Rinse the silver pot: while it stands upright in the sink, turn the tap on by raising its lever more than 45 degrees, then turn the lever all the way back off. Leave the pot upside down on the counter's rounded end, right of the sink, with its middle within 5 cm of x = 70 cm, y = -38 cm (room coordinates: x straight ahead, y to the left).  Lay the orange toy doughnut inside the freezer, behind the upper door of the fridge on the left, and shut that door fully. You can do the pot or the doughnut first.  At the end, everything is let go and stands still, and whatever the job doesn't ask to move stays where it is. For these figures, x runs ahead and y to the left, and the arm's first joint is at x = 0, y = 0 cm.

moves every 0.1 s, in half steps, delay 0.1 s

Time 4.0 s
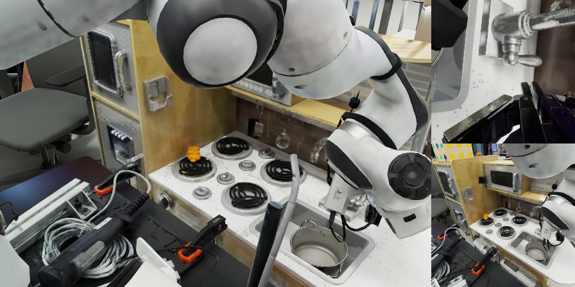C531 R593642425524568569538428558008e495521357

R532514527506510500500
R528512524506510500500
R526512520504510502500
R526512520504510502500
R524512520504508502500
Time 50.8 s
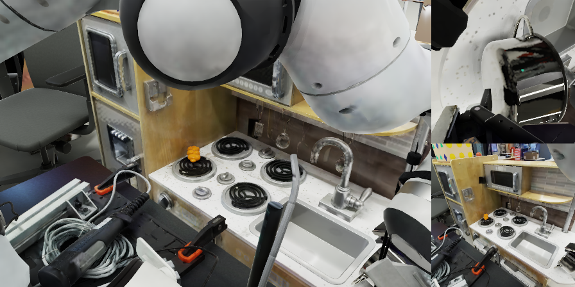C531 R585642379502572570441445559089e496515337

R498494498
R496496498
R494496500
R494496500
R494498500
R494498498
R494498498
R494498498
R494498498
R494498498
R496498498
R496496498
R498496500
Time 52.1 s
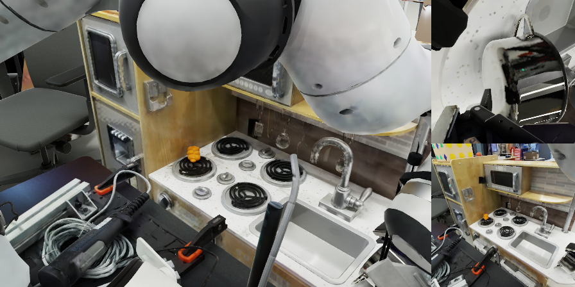C531 R585642379502572570441445559089e496515336

hold
hold
hold
hold
hold
R500502500500500500460
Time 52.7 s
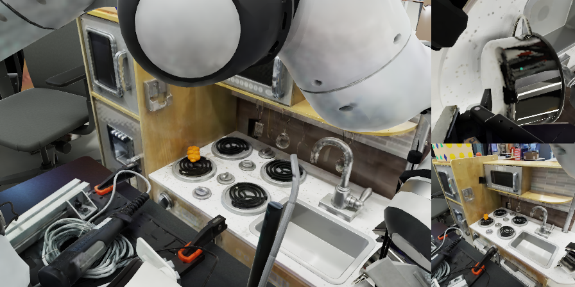C531 R585641379502572570441445559089e496514336

R500502500500500500460
R500502500500500500460
R502502500500500500460
R502502500500500500460
R502502500500500500460
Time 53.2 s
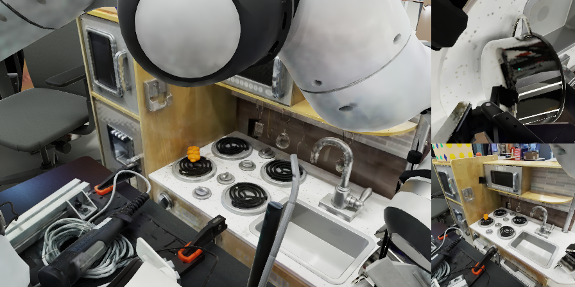C531 R585641379502572570441444559073e496514336

R502502500500500500460
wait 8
R502488500
R502474500
R504450504490498495490
R507428509481496490490
R505424518469494485490
R498428526458492481490
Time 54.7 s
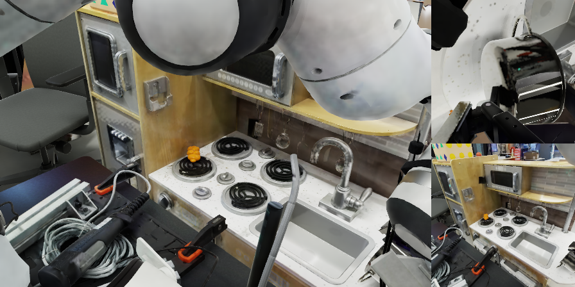C531 R588637379505574567438449560073e495511338

R492446529452490480490
R490460527450490480490
R490472521452490478490
R491480515452490476490
R493486509454490474490
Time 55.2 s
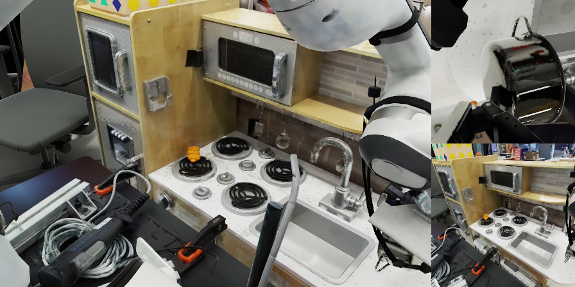C531 R591629386514587546428477565073e491500350

R495490508456490474490
R497494508458488471490
R499496508459488469490
R498500506461488469490
R500504506461488467490
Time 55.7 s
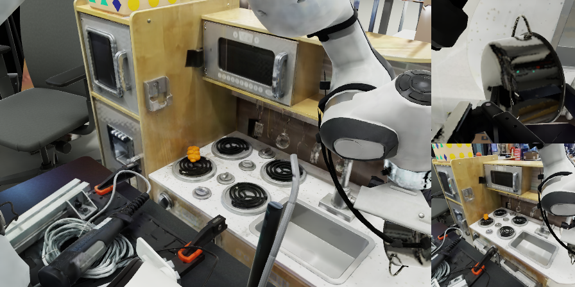C531 R592630390530592524421510561073e487498363

R502510504461488467490
R504516504461488465490
R504522506461490463490
R507524507463490463490
R509526507463490461490
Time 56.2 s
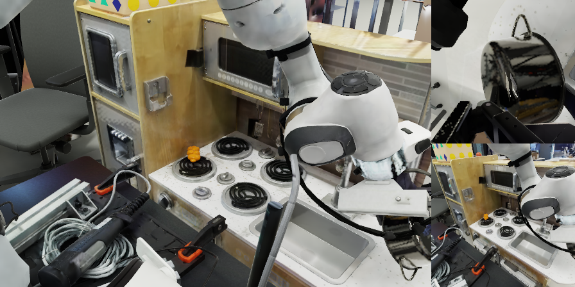C531 R593632391548587506422540548073e484503375

R511526507465488461490
R514526505465488461490
R516528505465488459490
R521528506466488457490
R525528512466488455490
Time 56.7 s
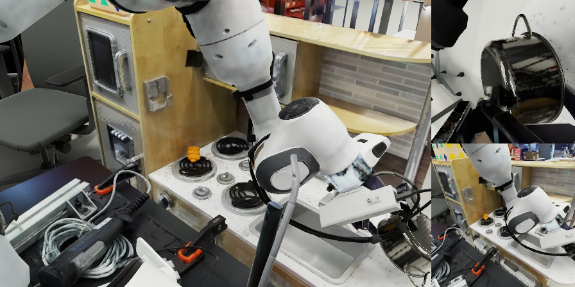C531 R592638391566574492430565529073e478517390

R525536516470488456490
R526538518475490460490
R526536522479490466490
R526532522488492473490
R526526524494494480490
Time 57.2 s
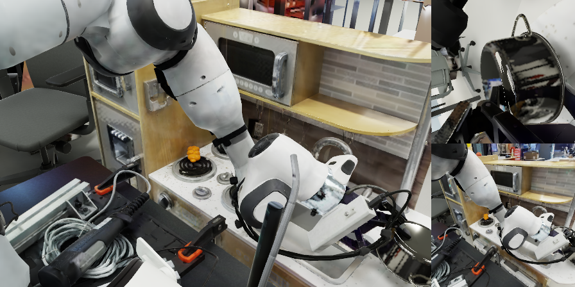C531 R592646390580558483444582511073e468540402

R524520522501496488490
R522512518503498492490
R520508518506498496490
R515506517506500496490
R513510515506500498490e488530499
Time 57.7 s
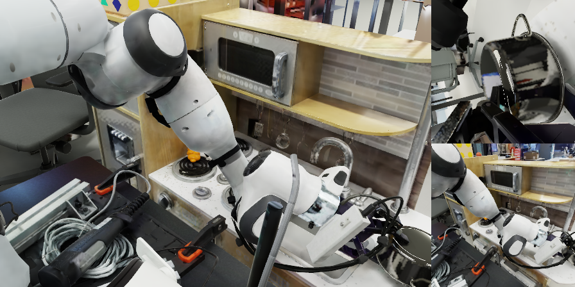C531 R593650391584552484448585507073e464552402

R513512513506502498490
R511510513
R507508517
R505504518
R505502518
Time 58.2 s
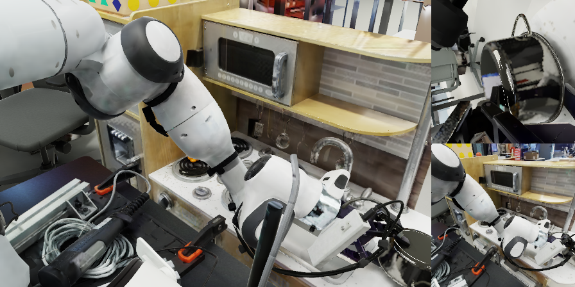C531 R594652391584552484449586507073e463556402

R507498515
R507498515
R505498514
R503500508
hold
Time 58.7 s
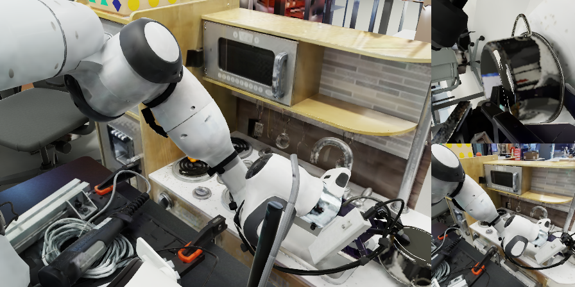C531 R595652392584552485449585509073e462557402

hold
hold
hold
hold
hold
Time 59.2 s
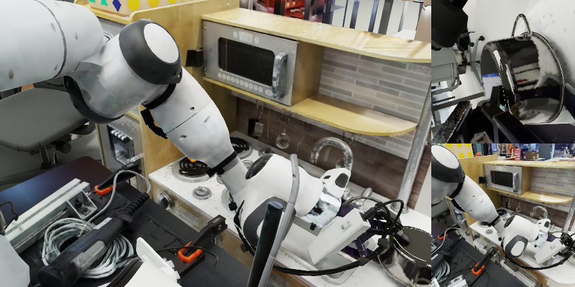C531 R595652392584552485449585509073e462557402

hold
R500504500
R500508500
R500514500
R500518500
R500514502
R500510502
R500506502
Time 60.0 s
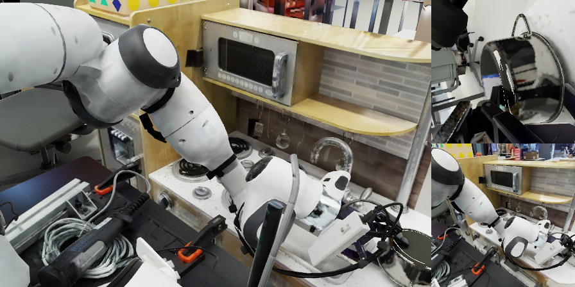C531 R595654392584552484449585510073e461559402

hold
hold
hold
hold
hold
R498498500500500500514
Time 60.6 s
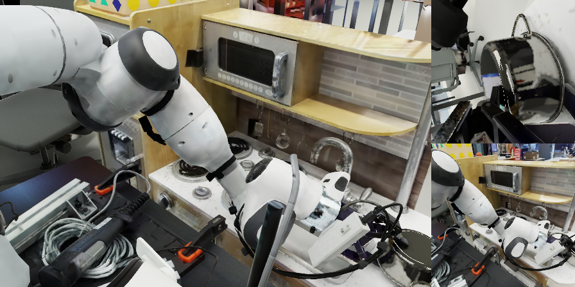C531 R595654393584552485449586509072e461560401

R500494500500500500507
R500494500500500500516
R500494500500500500510
R498496500500500500509
R498496500
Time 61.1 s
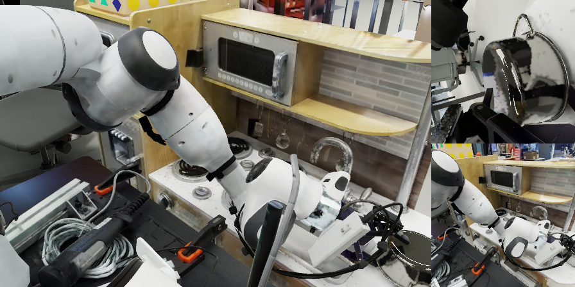C531 R595654393584552485449586509087e461560401

R498496500
R498496500
R498496500
R498496500
R498496498
hold
R496500496
R486500499
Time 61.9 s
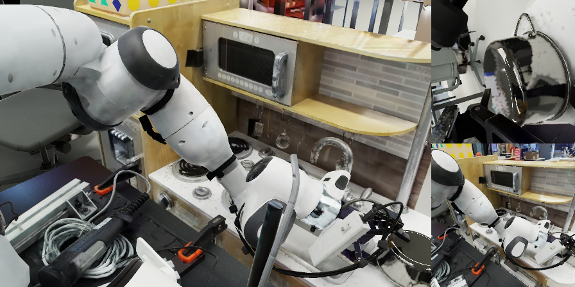C531 R596653393584551485449586510089e461560402

R478498502
R474498502
R478498502
R480496502
R480496502
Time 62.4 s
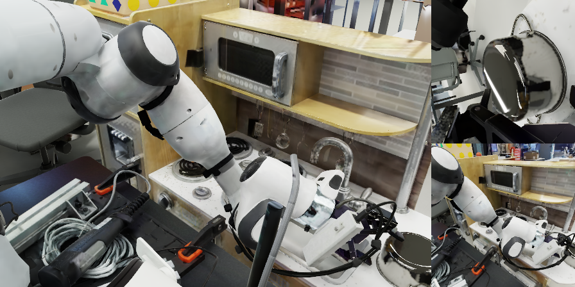C531 R592653393584551485450586510089e461558403

R480496502
R478496500
R478496500
R484498497
R492498497
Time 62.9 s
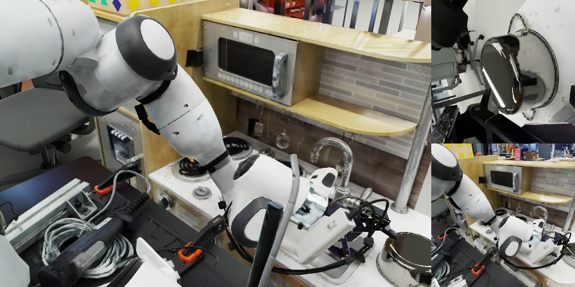C531 R589653394584552485449586510089e460555404

R496498496
R500498494
R500500494
R500500496
hold
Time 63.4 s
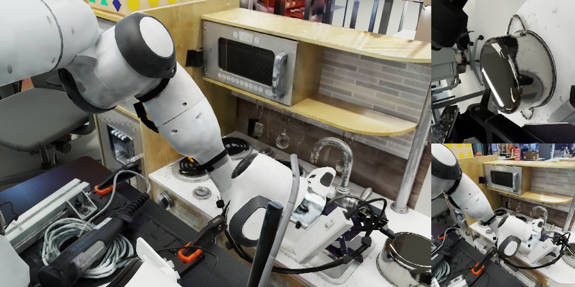C531 R588652394584552485449586510089e459554405

hold
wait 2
R480458506502500504491
R459416511503500508491
R431388516512504523486
R411374519517508537493
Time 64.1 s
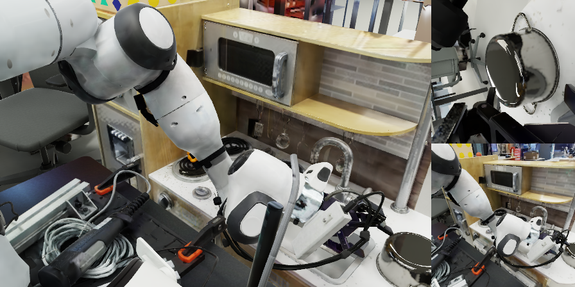C531 R586648395585552486449586508079e459547406

R394372523524510548488e504210478
R380372526527510554494
R366380527527510558489
R355388524527510558494
R350398526525508556489
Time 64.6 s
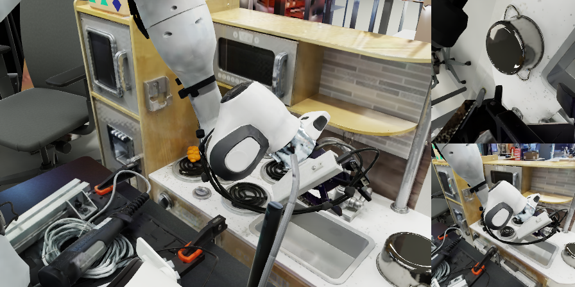C531 R570627403569572492431569520062e458507404

R348402529523504554494
R364418525518502547490
R381428520515502541495
R399438514513504535500
R432456504508504525500
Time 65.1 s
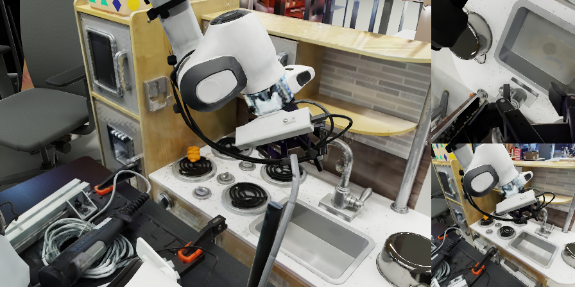C531 R546612411546589501415544529049e446476391

R438458507510506521495
R439456511510506521495e464448447
R433452518512508525500e461446439
R451456514512508519500
R447452518512508521495
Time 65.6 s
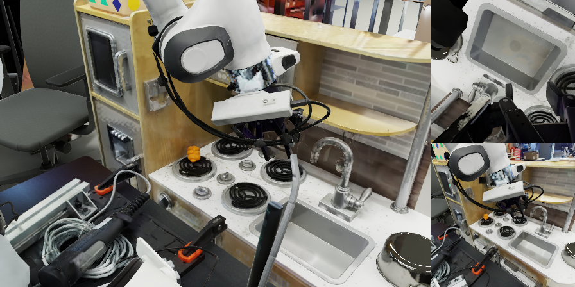C531 R532606415532594506409529530043e438466383

R444452521512508521495
R436450525512510523500
R451456520511508517500
R450456524511508517500
R446456525513508517500
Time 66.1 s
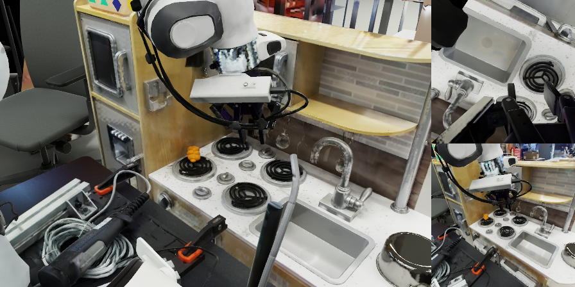C531 R519600420521597511407516533038e433460374

R438452531514508519500
R456458524511508515500
R454456528513506511500
R450456530513506507500
R441454535512506505500
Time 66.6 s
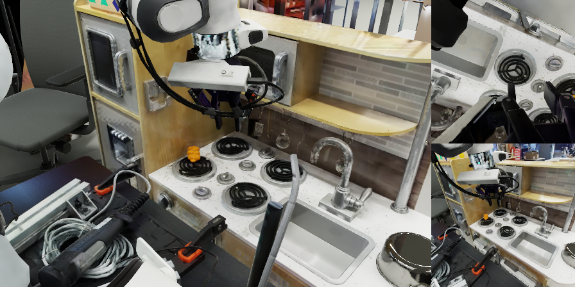C531 R506595426512598516406507533038e430455364

R456460530512506503500
R456460532514506501500
R459460533514506499500
R451460540516506497500
R465466535514506497500
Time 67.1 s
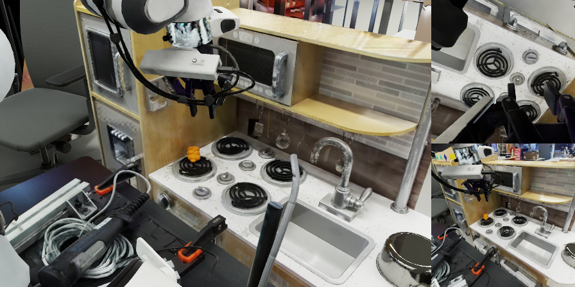C531 R493590432510597521405504531038e431452353

R461466537514506497500
R461468539514506497500
R456466546514506497500
R475472534512508497500
R475474536512508497500
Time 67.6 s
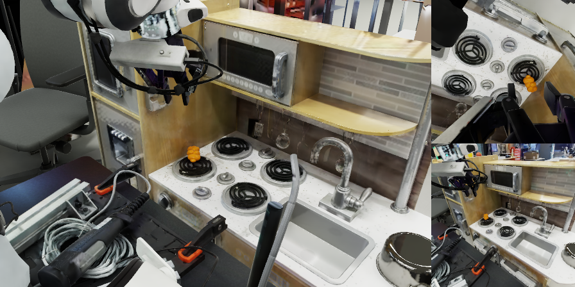C531 R479586440511596528404503529038e430451346

R473476538512506497500
R464476545512506497500
R477480536510506497500
R477482540510506497500
R476484544510508497500
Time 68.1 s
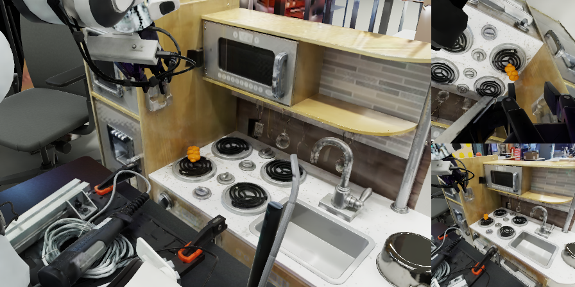C531 R466583447511593534404502526038e428451345

R466484553512506497500
R482488544510508497500
R482496548510508497500
R482500554510508497500
R473504562510506497500
